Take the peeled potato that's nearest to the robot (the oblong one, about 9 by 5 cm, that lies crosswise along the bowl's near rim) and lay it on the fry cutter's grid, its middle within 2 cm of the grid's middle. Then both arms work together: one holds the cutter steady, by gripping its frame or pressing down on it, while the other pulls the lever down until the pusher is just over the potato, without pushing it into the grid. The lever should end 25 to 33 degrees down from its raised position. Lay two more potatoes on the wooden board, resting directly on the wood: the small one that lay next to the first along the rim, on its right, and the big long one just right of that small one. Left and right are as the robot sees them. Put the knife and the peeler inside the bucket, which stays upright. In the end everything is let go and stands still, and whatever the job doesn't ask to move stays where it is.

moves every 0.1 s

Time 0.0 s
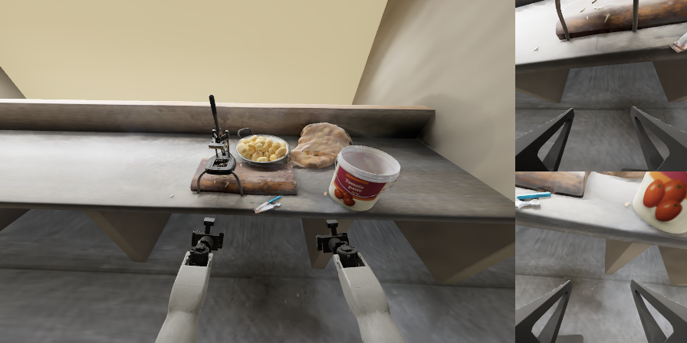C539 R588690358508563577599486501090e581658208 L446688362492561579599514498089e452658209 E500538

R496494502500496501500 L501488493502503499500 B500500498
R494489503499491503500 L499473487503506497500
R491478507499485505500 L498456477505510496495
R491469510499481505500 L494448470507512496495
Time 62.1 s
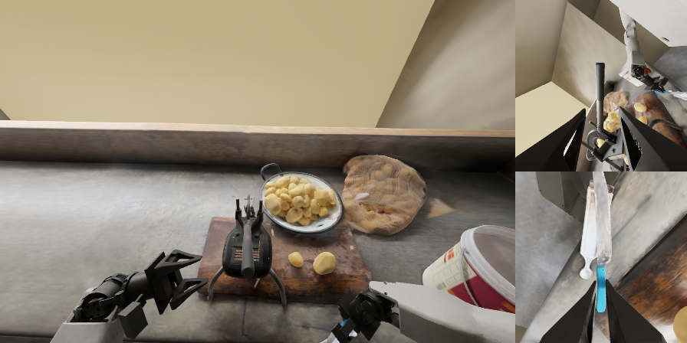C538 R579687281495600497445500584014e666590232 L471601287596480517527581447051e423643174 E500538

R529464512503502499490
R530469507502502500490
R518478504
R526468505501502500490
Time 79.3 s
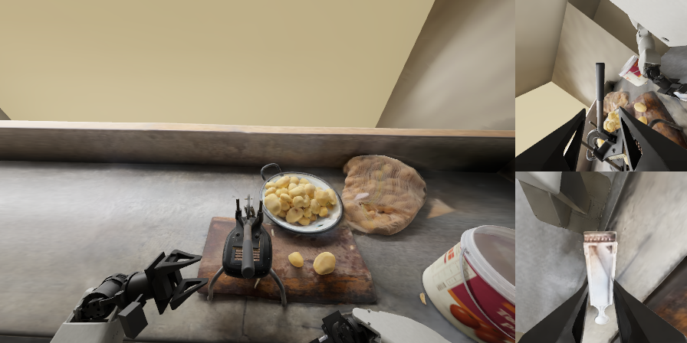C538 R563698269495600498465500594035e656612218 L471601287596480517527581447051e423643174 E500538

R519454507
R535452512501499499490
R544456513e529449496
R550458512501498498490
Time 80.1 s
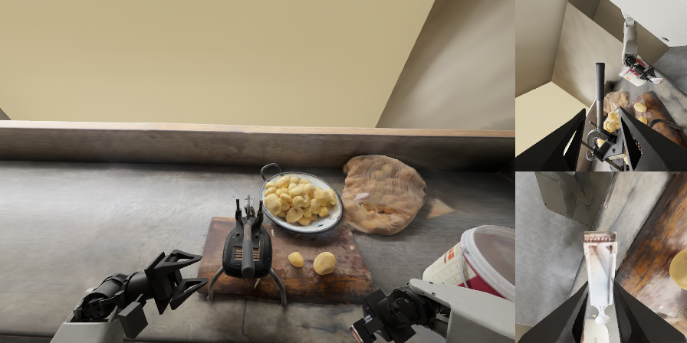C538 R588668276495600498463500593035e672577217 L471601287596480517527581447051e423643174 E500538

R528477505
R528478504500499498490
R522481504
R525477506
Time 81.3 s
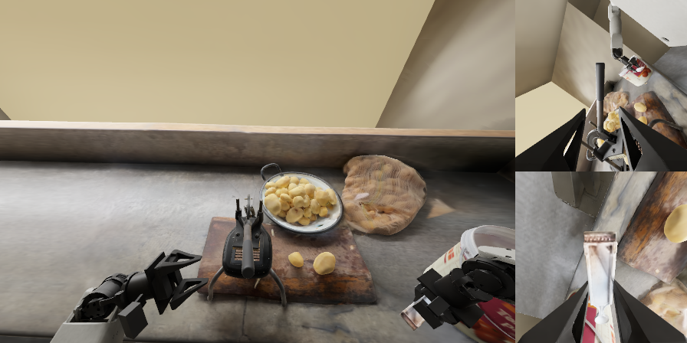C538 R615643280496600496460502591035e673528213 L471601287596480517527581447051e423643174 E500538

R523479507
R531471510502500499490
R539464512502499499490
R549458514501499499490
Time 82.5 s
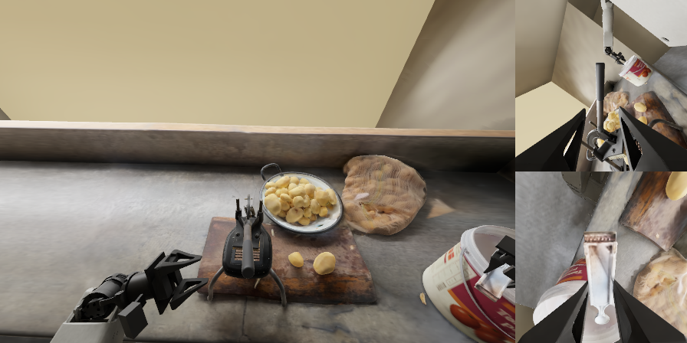C538 R654619290496600496455502590035e665505202 L471601287596480517527581447051e423643174 E500538

R529495509501500499490e500499503
R527497508
R530499508500498500490
R538498511
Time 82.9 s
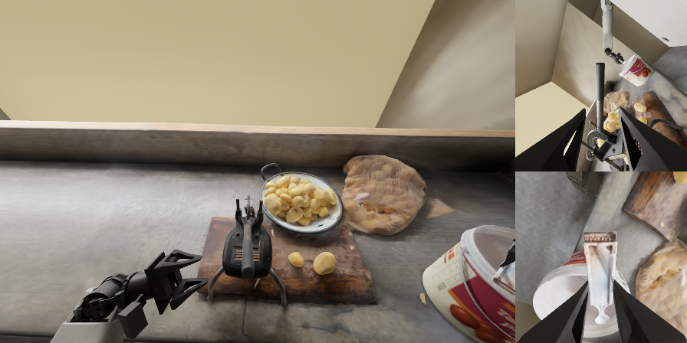C538 R667617294497600497454502589035e666506203 L471601287596480517527581447051e423643174 E500538

R526499508
R525500508500499500490
R530499509
R538499512
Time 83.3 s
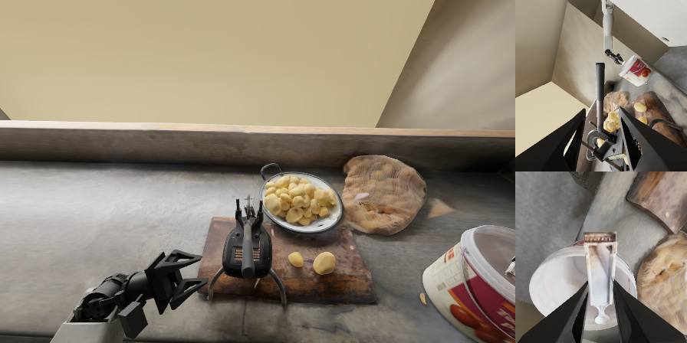C538 R678617297497600496453502588035e667509205 L470601287596480517527581447051e423643174 E500538

R526500508500500499490
R525500508500499500490
R529500508
R537499511500499500490
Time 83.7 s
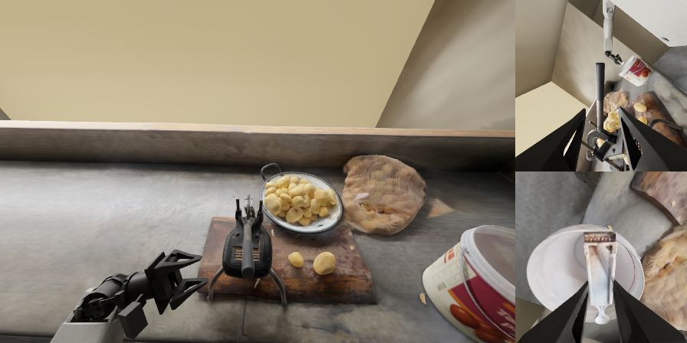C538 R690616300497600496452502588035e669513208 L470601287596480517527581447051e423643174 E500538

R527500507
R520501507
R518501505
R518500507501499499490
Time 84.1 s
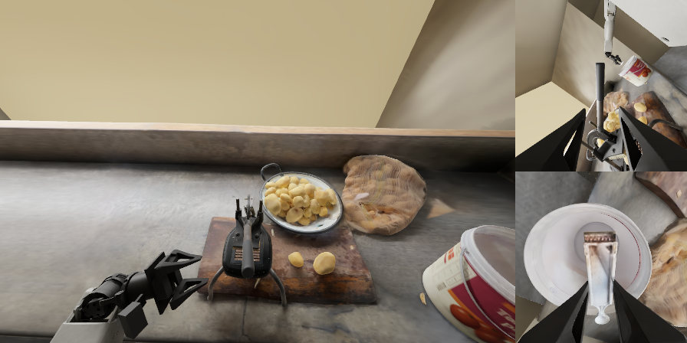C538 R698616303498600496451503587035e671518210 L470601287596480517527581447051e423643174 E500538

R516500504
R511500504
R510500504
R509500503
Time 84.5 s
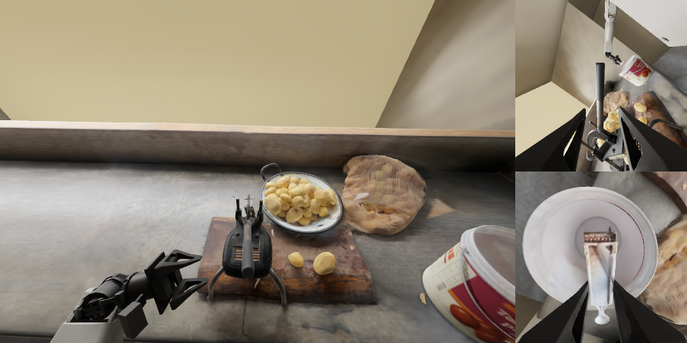C538 R703616304498600496451503587035e671520211 L470601287596480517527581447051e423643174 E500538

R508500503
R508500502
R508499503
R505499502
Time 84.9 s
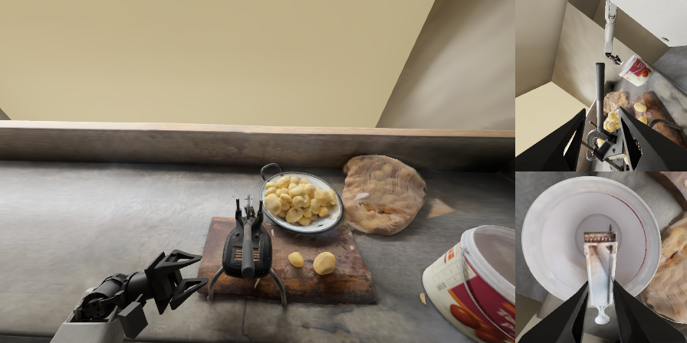C538 R705616305498600496451503587035e672522212 L470601287596480517527581447051e423643174 E500538

R503500501
hold
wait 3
R501512499501499501490
R502525498
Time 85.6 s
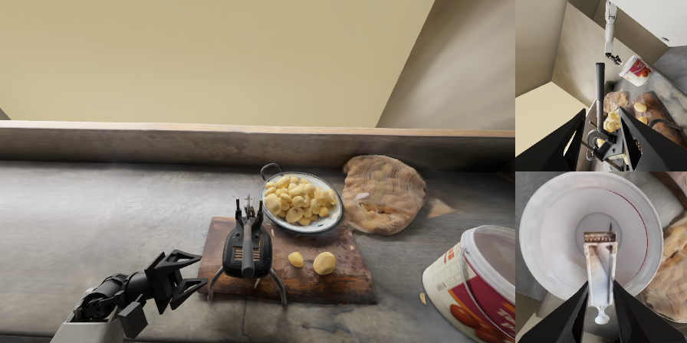C538 R706618305499600497450502586035e672524212 L470601287596480517527581447051e423643174 E500538

R502546495503500503490
R502561492505500504490
R502567492504501503490
R500564498504501503490
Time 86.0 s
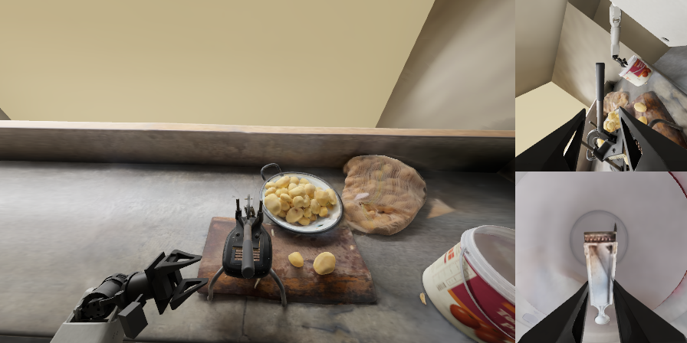C538 R708642301495600500450497586035e675535212 L470601287596480517527581447051e423643174 E500538

R498565502503500502490
R498568501
R497570501
R495574499
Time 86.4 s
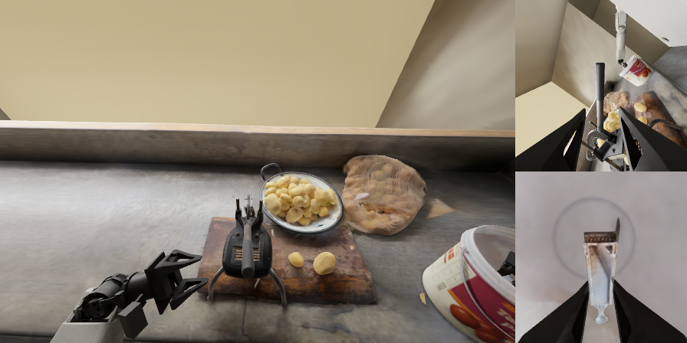C538 R709666303495600503449494586035e675554216 L470601287596480517527581447051e423643174 E500538

R495571499
R495568500
R495553500
R495539501
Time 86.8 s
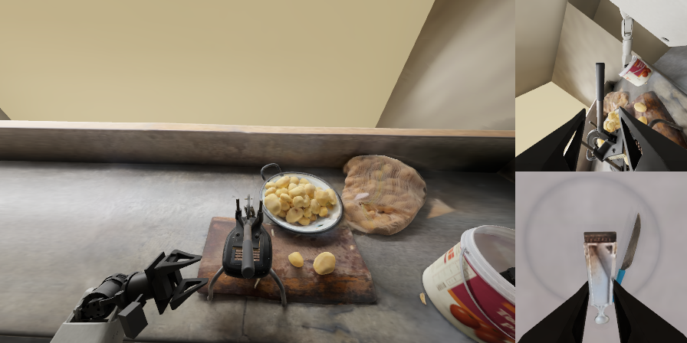C538 R708690301494600502449495586035e673573219 L470601287596480517527581447051e423643174 E500538

R497519503
R502505502
R502497503501501500518
R502496504501500500518
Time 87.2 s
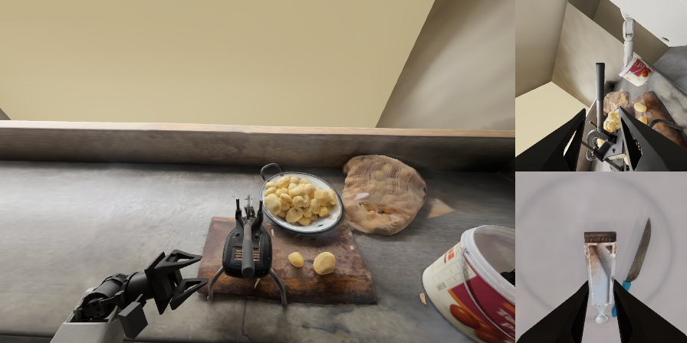C538 R707694300493600501450495586043e672577219 L470601287596480517527581447051e423643174 E500538

R502496504501500500515
R501497504
R500498503
hold
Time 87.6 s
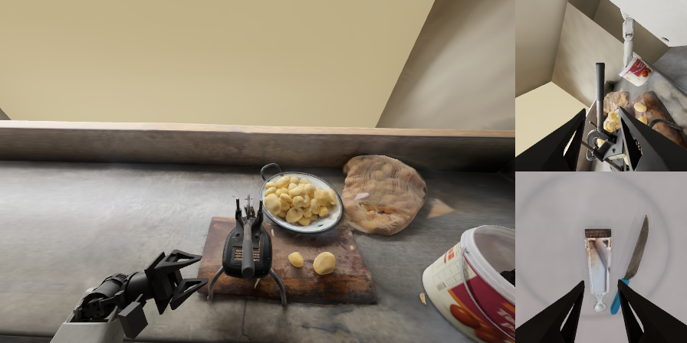C538 R707694301493600502450495586051e672576219 L470601287596480517527581447051e423643174 E500538

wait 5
R500488500
R500476500
R502456499
R505444497
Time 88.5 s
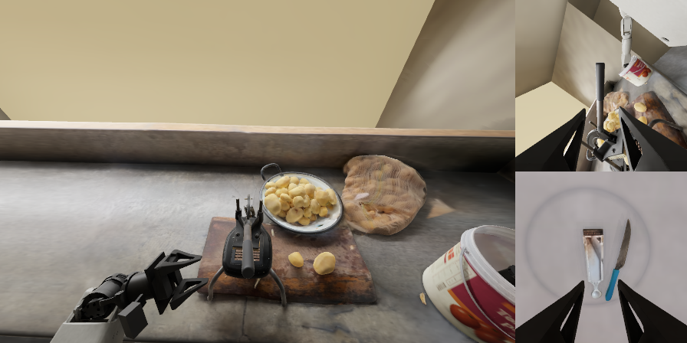C538 R706682303492600504450493586051e674568218 L470601287596480517527581447051e423643174 E500538

R506436497
R507434496
R504435497
R502435498
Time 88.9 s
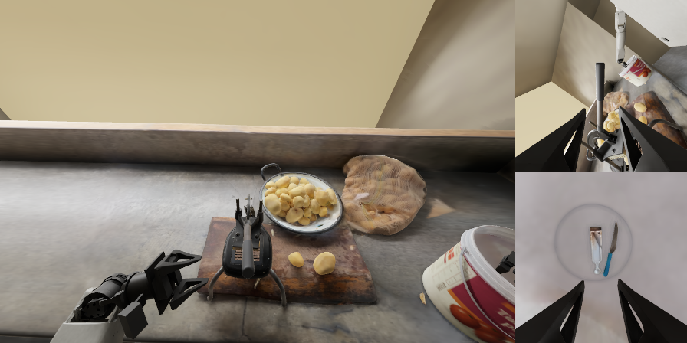C538 R707658302493600503450494587051e676547214 L470601287596480517527581447051e423643174 E500538

R502435498503500501500
R502434500507500503500
R504434500509500504500e490442489
R505438498508500503500e488448489
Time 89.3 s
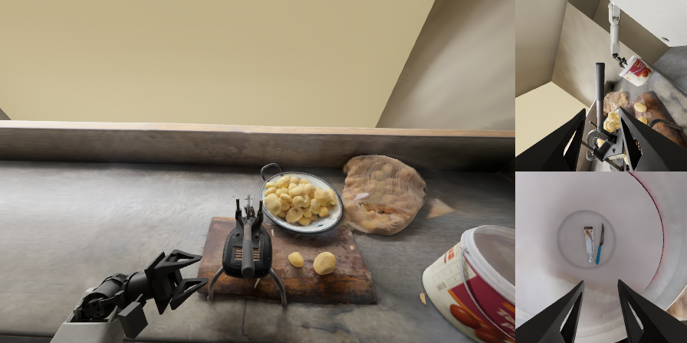C538 R707632303487598514451482585051e673527210 L470601287596480517527581447051e423643174 E500538

R504454496505500502500
R502468496503500501500
R499488497
R497498498
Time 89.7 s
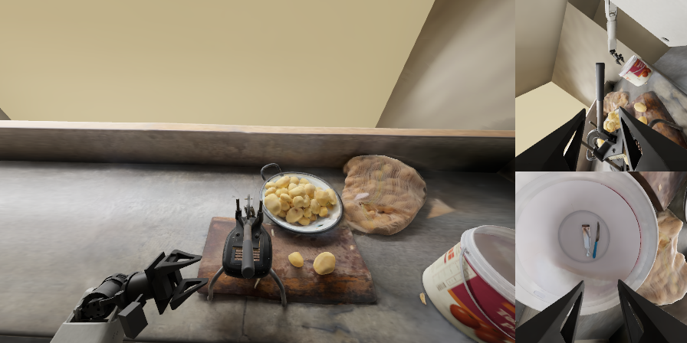C538 R709620302487597518451478584051e671518207 L470601287596480517527581447051e423643174 E500538

R498502498
R498503498
R499503499
R499502499
hold
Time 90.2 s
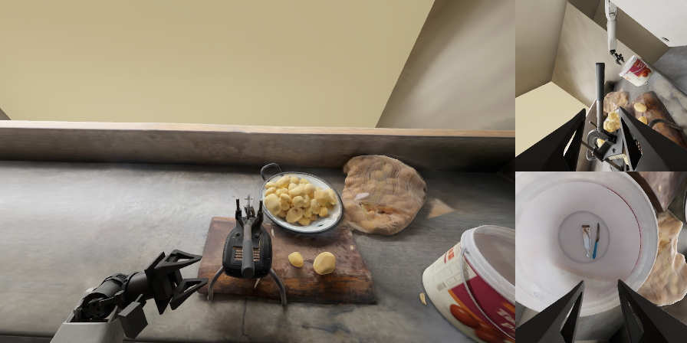C538 R708621302486597518451478584051e671518207 L470601287596480517527581447051e423643174 E500538

hold
hold
hold
hold
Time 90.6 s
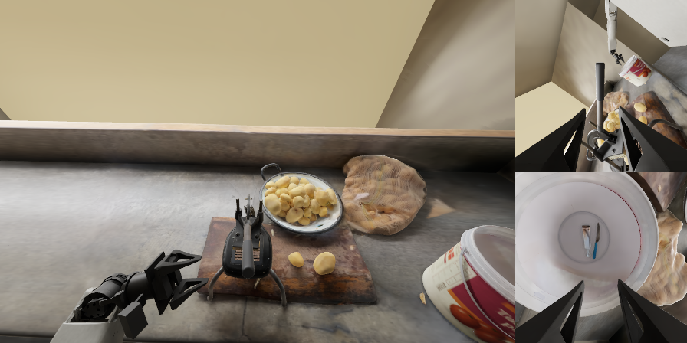C538 R708621302486597518451478584051e671518207 L470601287596480517527581447051e423643174 E500538

hold
hold
hold
hold
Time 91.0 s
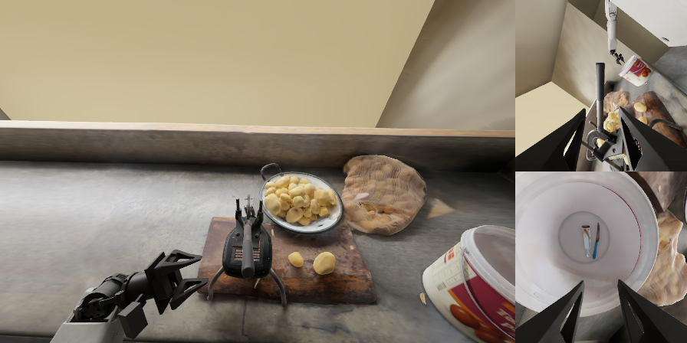C538 R708621302486597518451478584051e671518207 L470601287596480517527581447051e423643174 E500538

hold
hold
hold
hold
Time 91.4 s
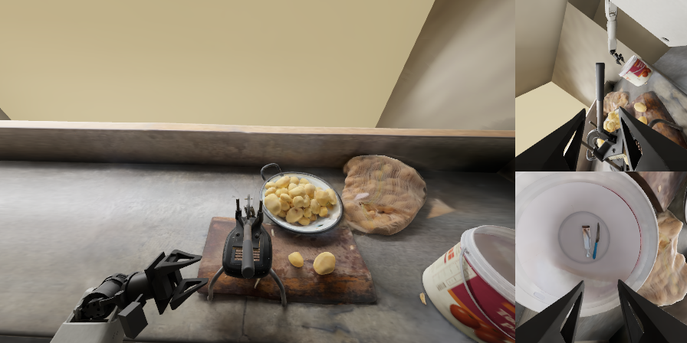C538 R708621302486597518451478584051e671518207 L470601287596480517527581447051e423643174 E500538

done
